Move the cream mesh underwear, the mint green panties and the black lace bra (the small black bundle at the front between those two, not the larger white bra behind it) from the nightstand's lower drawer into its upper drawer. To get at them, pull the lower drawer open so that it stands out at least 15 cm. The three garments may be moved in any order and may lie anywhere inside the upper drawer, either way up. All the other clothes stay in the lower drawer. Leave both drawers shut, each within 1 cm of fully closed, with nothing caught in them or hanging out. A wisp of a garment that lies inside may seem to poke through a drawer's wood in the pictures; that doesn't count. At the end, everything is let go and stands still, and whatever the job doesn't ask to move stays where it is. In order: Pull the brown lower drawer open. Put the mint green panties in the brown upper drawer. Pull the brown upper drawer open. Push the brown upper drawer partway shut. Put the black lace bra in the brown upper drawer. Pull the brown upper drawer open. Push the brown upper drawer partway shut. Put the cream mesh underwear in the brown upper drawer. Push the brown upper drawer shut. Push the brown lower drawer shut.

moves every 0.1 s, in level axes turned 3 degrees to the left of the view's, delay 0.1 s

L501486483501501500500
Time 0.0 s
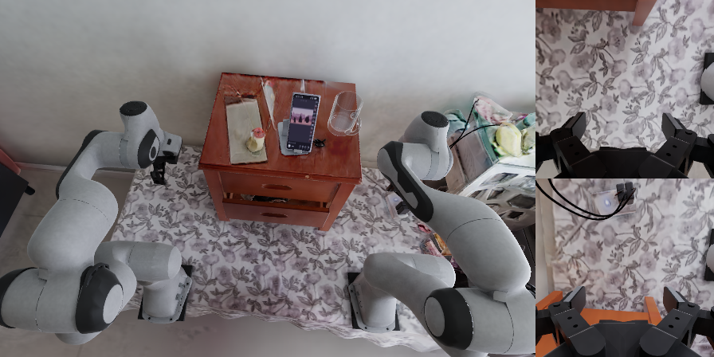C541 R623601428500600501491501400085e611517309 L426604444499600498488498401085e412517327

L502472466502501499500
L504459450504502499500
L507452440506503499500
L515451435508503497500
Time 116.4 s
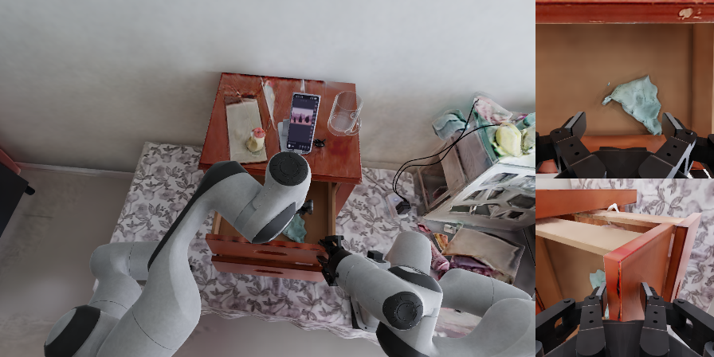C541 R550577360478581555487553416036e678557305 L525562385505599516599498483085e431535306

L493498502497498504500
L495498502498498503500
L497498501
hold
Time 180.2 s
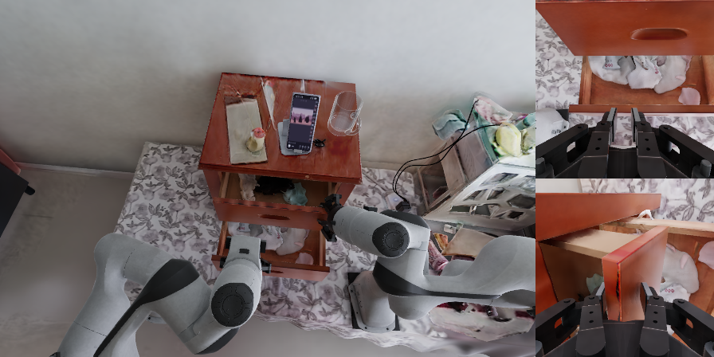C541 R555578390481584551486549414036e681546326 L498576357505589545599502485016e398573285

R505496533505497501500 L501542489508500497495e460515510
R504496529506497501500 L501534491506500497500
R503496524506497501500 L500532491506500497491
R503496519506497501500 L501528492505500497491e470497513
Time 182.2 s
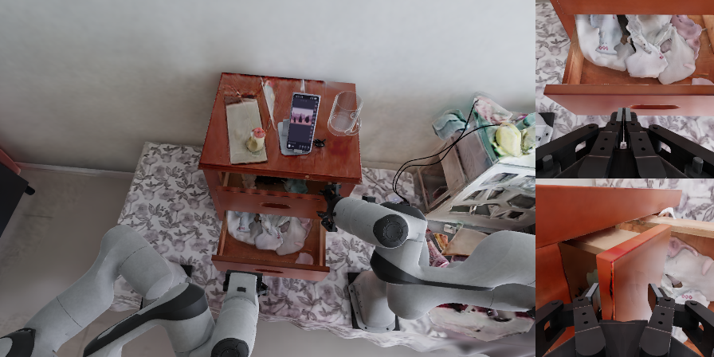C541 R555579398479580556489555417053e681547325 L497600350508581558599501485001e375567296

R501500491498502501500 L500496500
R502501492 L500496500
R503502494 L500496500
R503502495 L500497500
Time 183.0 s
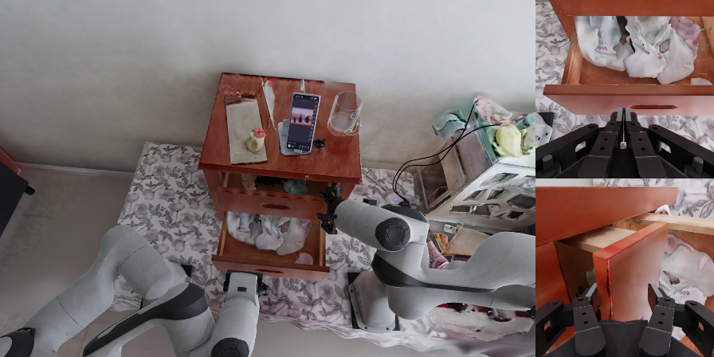C541 R555578396478580555487554417053e682548326 L498599350509581557599500485001e375567296

R502502499
R501502499
R501502499
R501502500 L499502501
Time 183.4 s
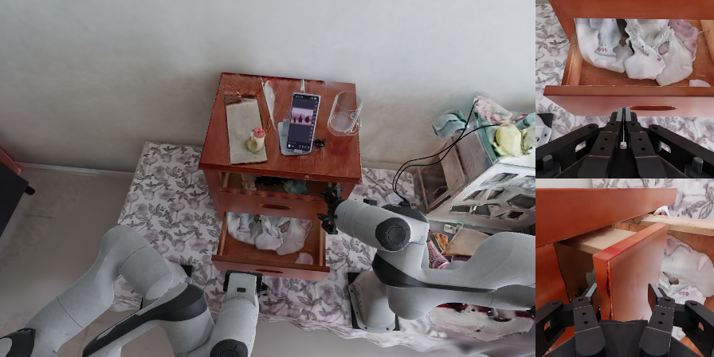C541 R555578396478581555487554417053e682548326 L498598350509581558599499485001e375568296

R500502500 L499502501
L499502501
hold
hold
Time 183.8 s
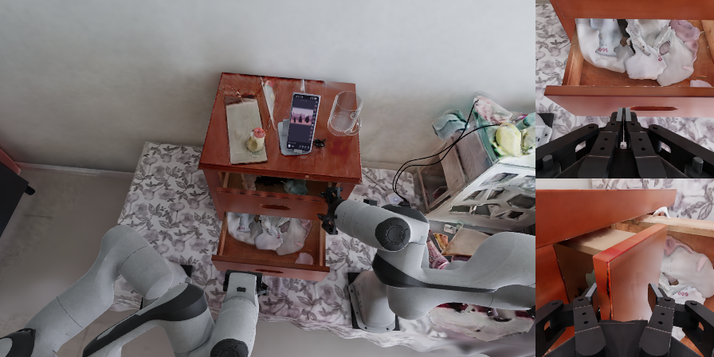C541 R556578396478581555487553416053e682548326 L498598350509581558599500485001e375568296

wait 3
R500493498 L500516501502501500499
R499485497 L501530504503501500499
R498476495501500499500 L501543506504501499499
R497476497 L503536506504501497499
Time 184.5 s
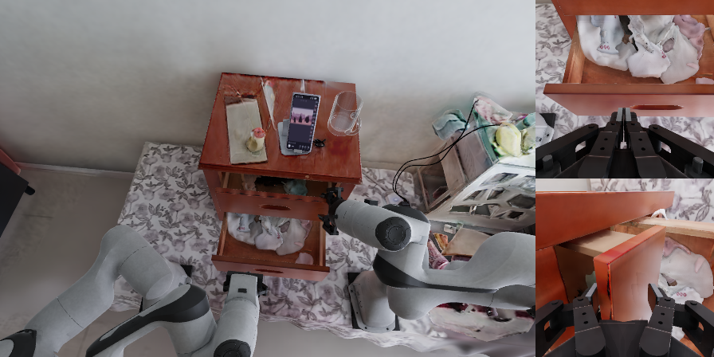C541 R556578395479582554487553416053e682548326 L497603350506580559599503486001e375569296

R494472491505500498500 L504536511505501496499e492504504
R493470485507502496500 L505536514504501495499e492501504
R492474488507502496500 L504530511503501495499
R490483482510504493494 L504521512501501495499
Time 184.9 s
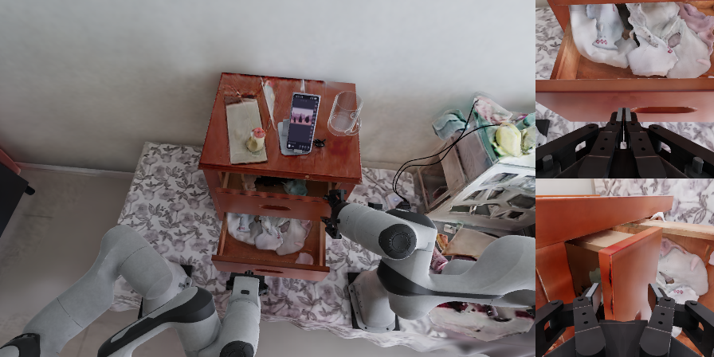C541 R557572390482580557488555418053e682547326 L498614354506577564599504486001e375572295

R489493478513506490494 L504512513499501496499
R489511486514507490471 L505506513498501496499
R489525496513507490476 L506505514498501497499
R490530506511506492477 L506505514498501497499
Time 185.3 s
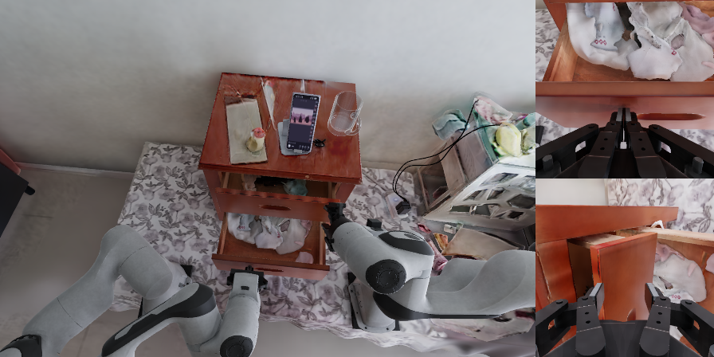C541 R556572383492575566489565425042e678544324 L498616358507576565599503486001e375573294

R493536513511507492463 L508505525
R493538517512506493473 L511505536499501498499
R492534518512505494481 L512505539
R490521521510502497490e476483482 L513505545500501499499
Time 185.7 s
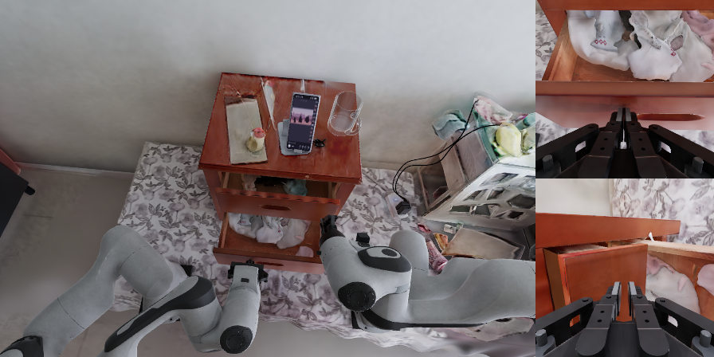C541 R557584383505569572489572431006e673538321 L499617365508575566599501486001e377572293

R489509524507499499500e482489484 L514505547
R489499524505498501500 L514505541
R490495525504497501500 L515505542500502498499
R490495525503496501499 L516505543501503498499
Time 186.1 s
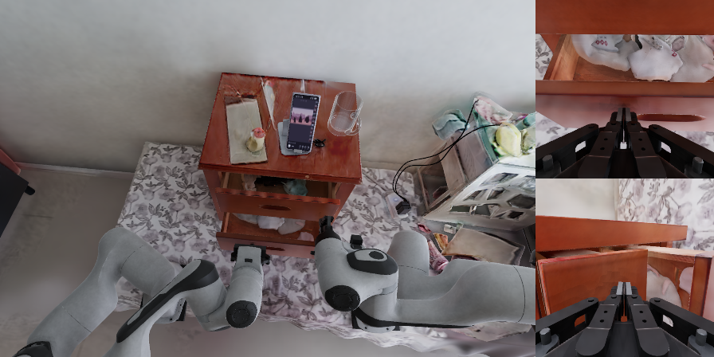C541 R557589386510566575489575435001e669535318 L501617378507574566599502487001e386569290

R490496524502496501499 L516505538501503498499
R491497526502495501499 L516506540501503498499e539484494
R491497527502495500499 L517506542500503497499e544482495
R491497526502495500499 L516506538500502497499
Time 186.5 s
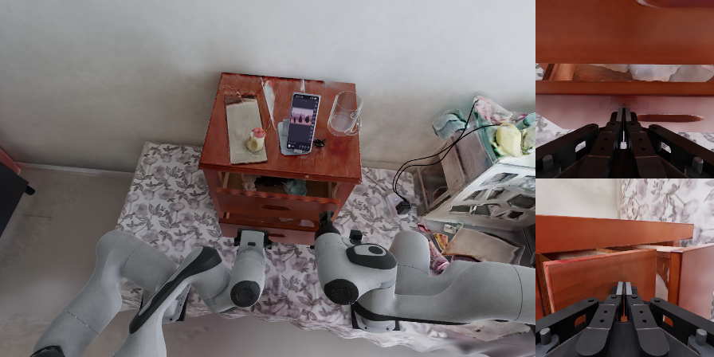C541 R558589390510565575487576436001e668535317 L503617390507573568599502487001e396566288

R492497529501495500499 L515505541501502498499
R493497534501494500499 L516505542
R493497532502494500499 L514505532500502498499
R493498535502495500499 L513505526499502498499
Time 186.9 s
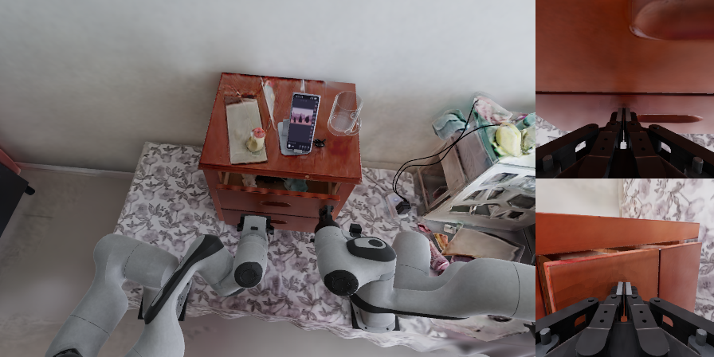C541 R558589395510565575487576436001e667535316 L506617403507571570599502487001e408564286

R494498536502495500499e488490499 L513505520498502498499
R493497533502495499499e489490501 L512505518498502498499
R493497529502494499499 L513505519498502497499e528482508
R492497523501494499499 L512505516498502497499
